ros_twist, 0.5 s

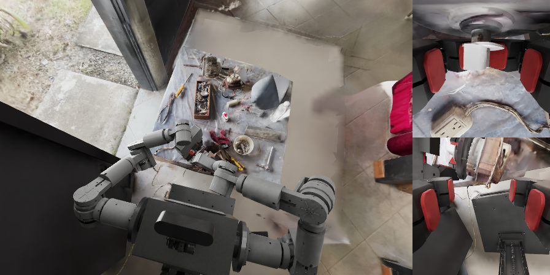R 296 20 204, 10 23 -97, -23 -94 -25, 106. L 401 111 27, -6 -8 -100, -87 49 1, 1. Camera 128 -36 1303, 30 7 -95, 23 -97 0

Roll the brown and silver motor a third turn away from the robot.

right_twist: {linear: {x: 0.000, y: 0.000, z: 0.000}, angular: {x: 0.00, y: 0.00, z: 0.00}}
right_gripper: {position: 0.106}
left_twist: {linear: {x: 0.003, y: 0.005, z: -0.012}, angular: {x: 0.00, y: 0.00, z: 0.00}}
left_gripper: {position: 0.000}
